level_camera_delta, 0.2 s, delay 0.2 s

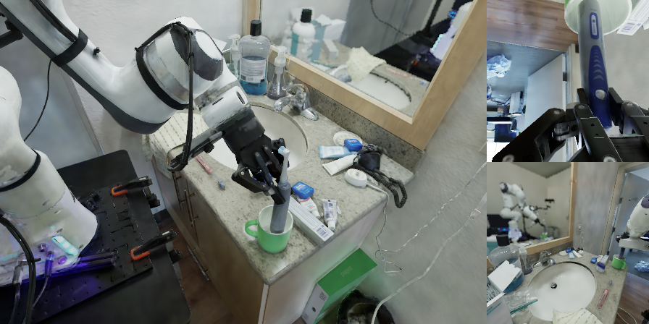R 79 410 340, 56 67 -48, 64 3 77, 25. Camera 597, 1 70 72, 100 -1 0

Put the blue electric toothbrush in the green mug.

R510551502503500499475
